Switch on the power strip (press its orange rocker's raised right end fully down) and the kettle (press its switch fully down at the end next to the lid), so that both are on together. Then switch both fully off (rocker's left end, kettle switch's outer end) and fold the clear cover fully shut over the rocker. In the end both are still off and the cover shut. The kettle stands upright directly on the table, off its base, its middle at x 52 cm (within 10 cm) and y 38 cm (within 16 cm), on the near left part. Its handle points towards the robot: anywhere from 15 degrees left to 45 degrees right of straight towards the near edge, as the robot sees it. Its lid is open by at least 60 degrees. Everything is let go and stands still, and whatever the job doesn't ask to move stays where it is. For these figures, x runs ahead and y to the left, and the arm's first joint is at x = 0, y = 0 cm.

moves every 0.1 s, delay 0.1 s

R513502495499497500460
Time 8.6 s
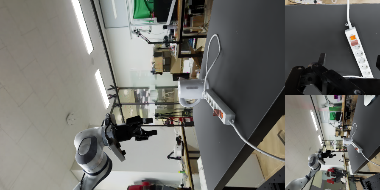C687 R669500251494598482583515554088e606407358

R525505491499494500460
R539507486498491500460
R547509482498489501460
R552509479498488502460
R539506481499491502460
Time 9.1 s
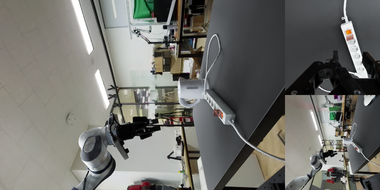C687 R679503248496598480578516560037e610405352

R539505480499490502463
R540504478498489502477
R546504477497488502492
R536503482497491501500
R538505481497491501500
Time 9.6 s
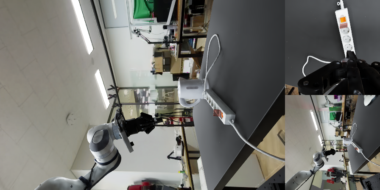C687 R693505243498598478571517569000e618402341

R540505480497490501500
R546505478497488502500
R537503482498491502500
R540505481498491501500
R543505479497490501500
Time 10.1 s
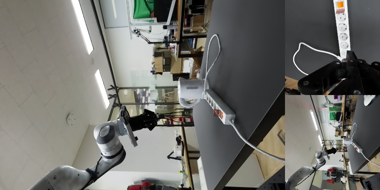C687 R704508238499597476564519575000e625401332

R548506478496488501500
R538504482497490501500
R540505482497490501500
R542505480497490501500
R548505478497488501500
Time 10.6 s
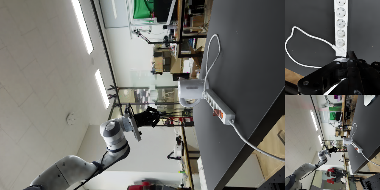C687 R718510232501596474554522581000e633402322

R539504482497491500500
R541505481497491500500
R543506480497490500500
R548505479497488501500
R539503482497490501500
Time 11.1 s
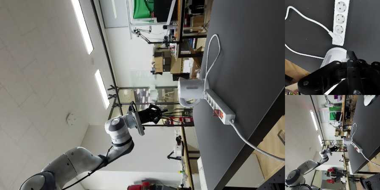C687 R731513227504596472544524586000e641405313

R542505481497490501500
R544505480497490500500
R549505479497489500500
R540504482497491500500
R541505481497491500500
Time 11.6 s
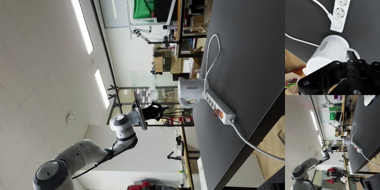C687 R743515223506595471535525590000e648409305

R544505480497490501500
R547504480496489500500
R540503483497491500500
R536504484497492501500
R531503485497492501500
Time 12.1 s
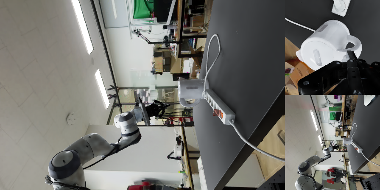C687 R756518218510595469526527593000e655415298

R528501486497493501500
R525500487498494501500
R522499489498495501500
R518499490498496501500
R516498491498496501500
